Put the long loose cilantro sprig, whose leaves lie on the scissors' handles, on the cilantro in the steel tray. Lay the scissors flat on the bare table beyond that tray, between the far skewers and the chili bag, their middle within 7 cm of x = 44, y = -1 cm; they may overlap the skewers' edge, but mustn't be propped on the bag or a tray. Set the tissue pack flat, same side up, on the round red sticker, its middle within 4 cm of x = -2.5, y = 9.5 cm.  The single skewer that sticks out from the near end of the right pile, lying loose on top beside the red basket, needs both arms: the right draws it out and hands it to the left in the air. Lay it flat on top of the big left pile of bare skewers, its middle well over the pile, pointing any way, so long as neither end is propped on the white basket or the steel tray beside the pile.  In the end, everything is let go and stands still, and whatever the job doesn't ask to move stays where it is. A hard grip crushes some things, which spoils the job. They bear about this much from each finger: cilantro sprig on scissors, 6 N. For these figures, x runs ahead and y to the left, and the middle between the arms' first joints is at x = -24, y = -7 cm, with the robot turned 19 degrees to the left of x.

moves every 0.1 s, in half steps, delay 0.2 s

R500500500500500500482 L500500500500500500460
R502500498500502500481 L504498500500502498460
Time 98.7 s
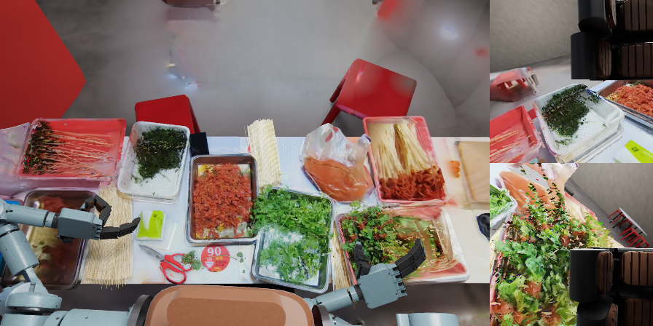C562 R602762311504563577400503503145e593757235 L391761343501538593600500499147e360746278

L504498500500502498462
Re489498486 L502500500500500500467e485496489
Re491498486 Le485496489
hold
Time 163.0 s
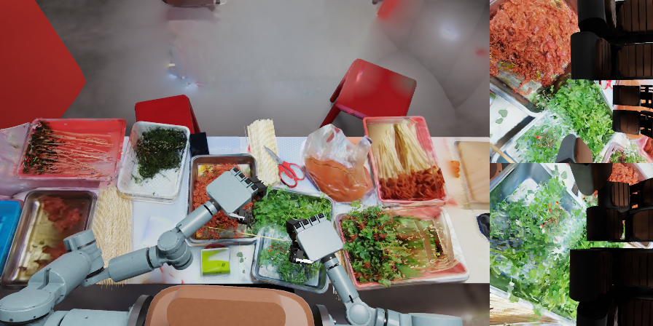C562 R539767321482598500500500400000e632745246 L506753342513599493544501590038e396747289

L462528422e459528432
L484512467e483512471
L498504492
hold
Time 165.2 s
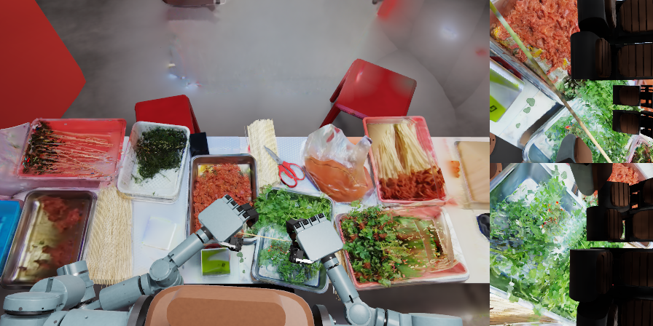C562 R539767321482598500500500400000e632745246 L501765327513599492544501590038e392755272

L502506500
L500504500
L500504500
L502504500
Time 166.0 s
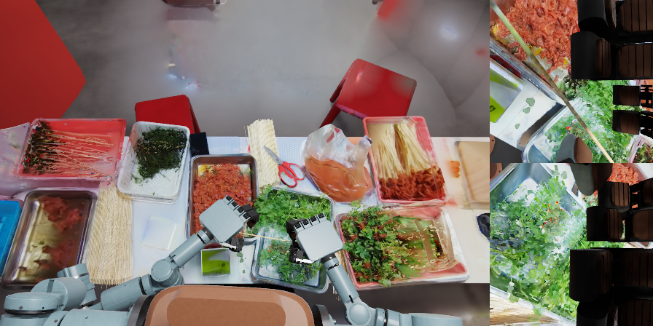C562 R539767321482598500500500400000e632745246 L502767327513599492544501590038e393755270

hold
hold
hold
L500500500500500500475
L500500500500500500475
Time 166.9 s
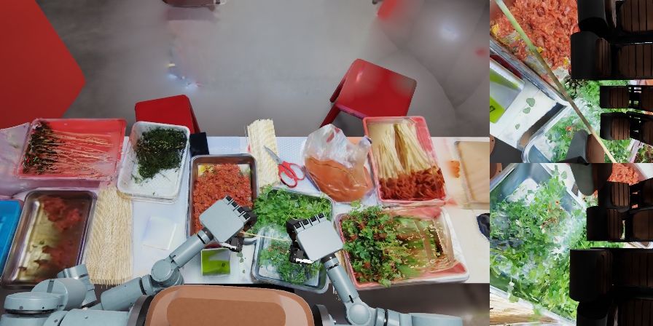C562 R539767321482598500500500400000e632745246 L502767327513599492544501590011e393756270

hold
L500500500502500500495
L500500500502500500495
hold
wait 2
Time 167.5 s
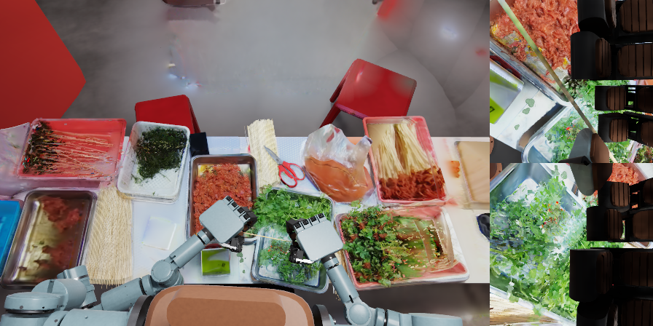C562 R539767321482598500500500400000e632745246 L502767327513599493544500590005e393756269

hold
L500500500500500500495
L500500500500500500495
hold
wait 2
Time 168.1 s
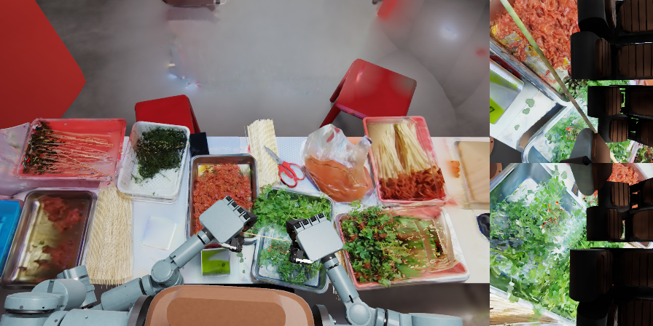C562 R539767321482598500500500400000e632745246 L501767327513599493544500590000e393756269

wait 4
R500500500500500500530
R500500500500500500530
R500500500500500500518
hold
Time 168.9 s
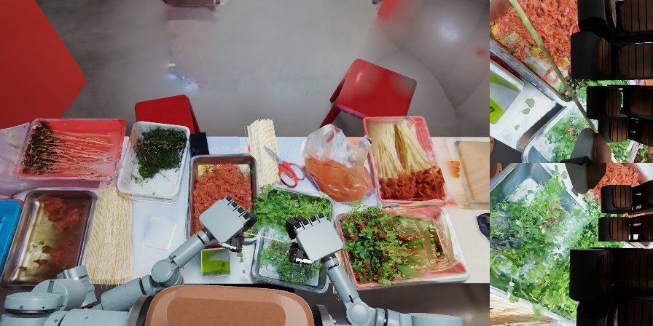C562 R539767321482598500500500400026e632745246 L501767327513599493544500590000e393756269

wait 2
R512496497
R524494495
R518498495
R522478495
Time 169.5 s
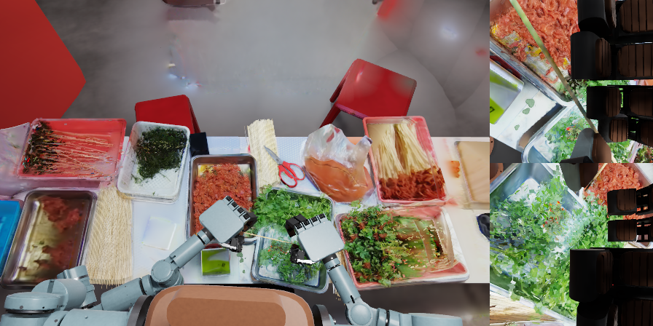C562 R541767320482598500501500400027e634744246 L501767327513599493544500590000e393756269

R536454492
R536432492
R534414492
R516446493
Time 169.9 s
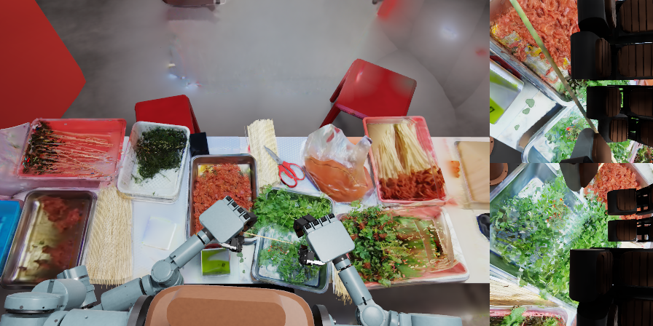C562 R547758319483598500501500400027e639740244 L501767327513599493544500590000e393756269

R502488498
hold
hold
hold
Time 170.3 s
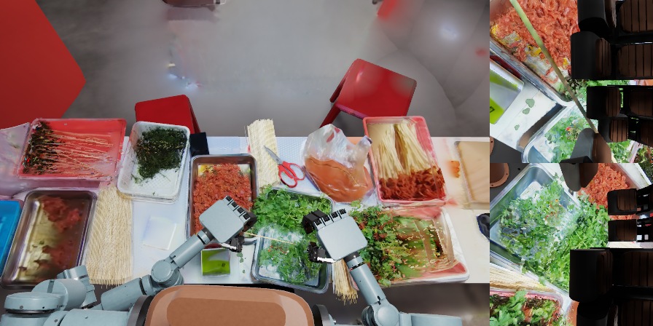C562 R550750319482598500500500400028e641738243 L501767327513599493544500590000e394756269

hold
L496500510498496498500e502500498
L480500539494480494500e511504485
L453504572490458492500e525508469
L422514594484440491500e538510454
L386528601481426487500e545508442
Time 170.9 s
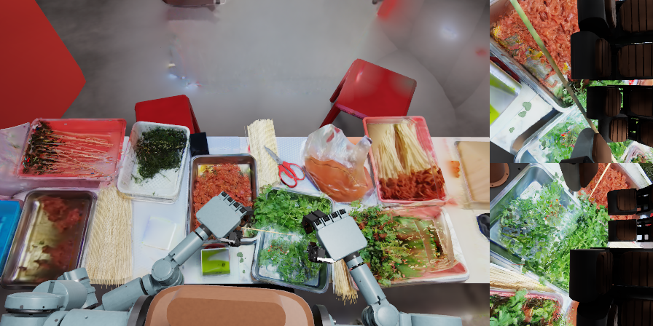C562 R550750319482598500500500400028e641738243 L496768336518598491529503596000e397757265

L342546595479412487500e551506434
L303566569478404493500e555500429
L275578530480400497500e555494429
L257584485484398503500e555488429
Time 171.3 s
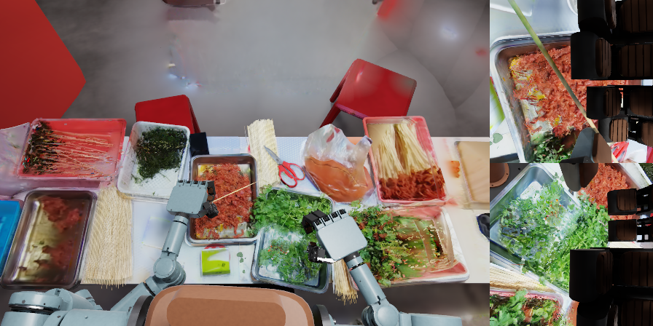C562 R550750319482598500500500400028e641738243 L463777357532594494465518592000e406757252

L255582439487402513500e551484434
L273570400487412519500e545482442
L305546383489426523500e538480450
L351528383491442522500e530482459
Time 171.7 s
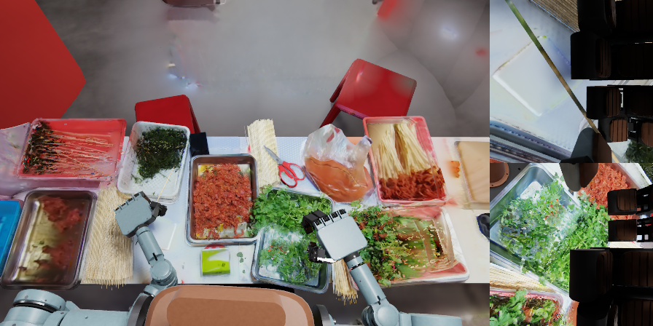C562 R550750319482598500500500400028e641738243 L410793346525596508411520542000e417755239

L396512407495460520500e523486471
L441504443497478512500e513492483
L481504477496492504500e504496494
L498502496
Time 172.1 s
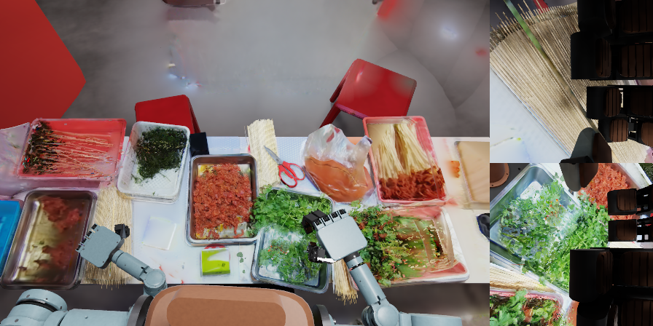C562 R550750319482598500500500400028e641738243 L386796325508599509401507510000e422752232

hold
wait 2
L500512502e496502504
L502540504e493508514
L502568504e491512524
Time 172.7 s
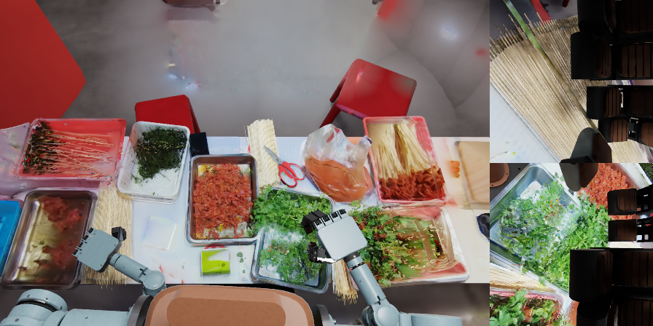C562 R550750319482598500500500400028e641738243 L386797325508599509401507509000e422752233

L500580500e489512531
L498574496e489510529
L496548496e493506518
L498516498e498502506
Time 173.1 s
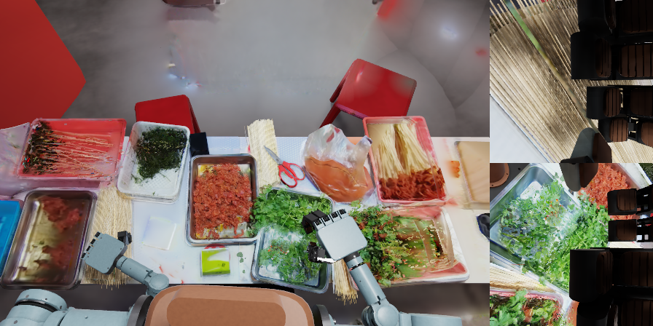C562 R550750319482598500500500400028e641738243 L386813325508599509401508509000e421754237

hold
hold
hold
hold
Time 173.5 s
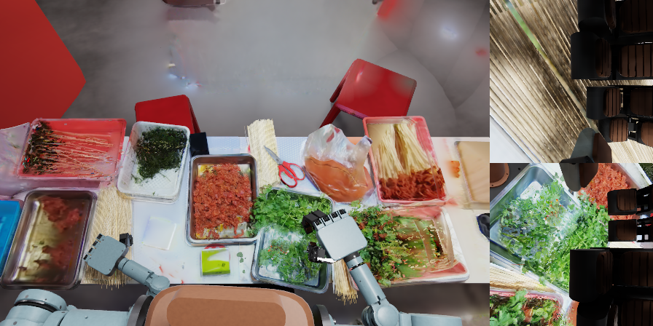C562 R550750319482598500500500400028e641738243 L385815325508599509401507509000e420755239

L500500500500500500519
L500500500500500500519
L500500500500500500512
hold
hold
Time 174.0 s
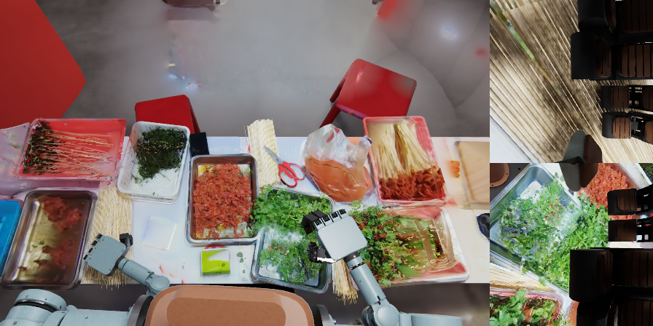C562 R550750319482598500500500400028e641738243 L385815325508599509401507509015e420755239

hold
L500488500
L498476500
L500450500502500500507
L500430500502500500506
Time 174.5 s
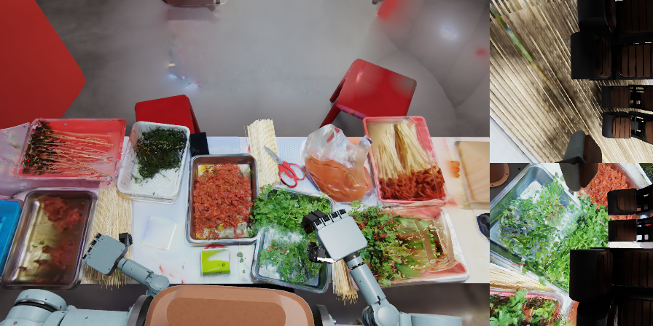C562 R550750319482598500500500400028e641738243 L385812325507599508401506509016e421754237

L508418494502500500505
L513412485
L508452492
L502490498
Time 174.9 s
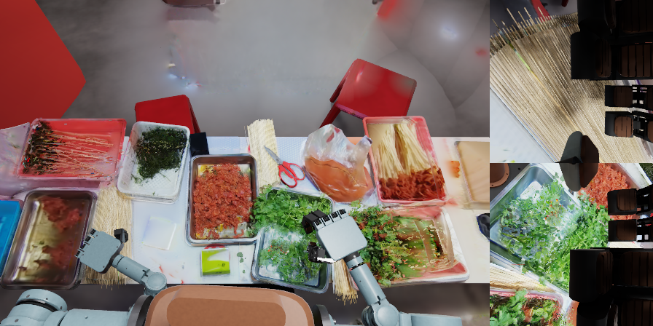C562 R550750319482598500500500400028e641738243 L386795324507599509401506510023e422752232

hold
hold
hold
hold
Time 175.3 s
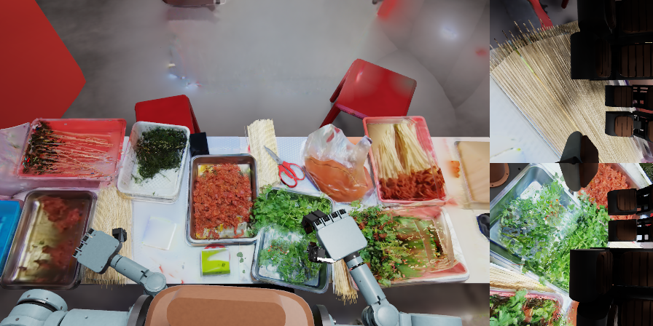C562 R550750319482598500500500400028e641738243 L387793324507599510401506510023e423751230

hold
hold
hold
hold
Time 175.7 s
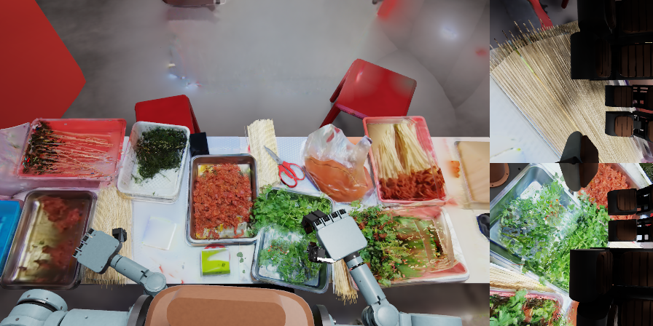C562 R550750319482598500500500400028e641738243 L387793324507599510401506510023e423751230

hold
hold
hold
hold
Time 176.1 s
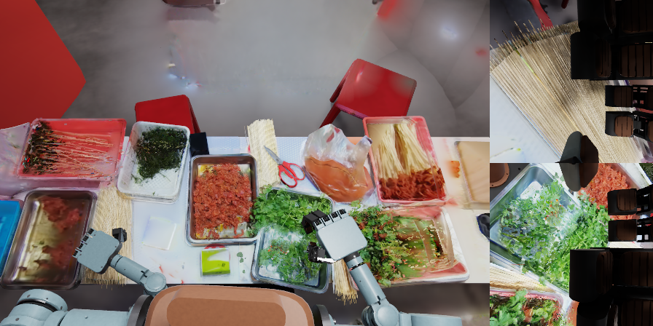C562 R550750319482598500500500400028e641738243 L387793324507599510401506510023e423751230

done
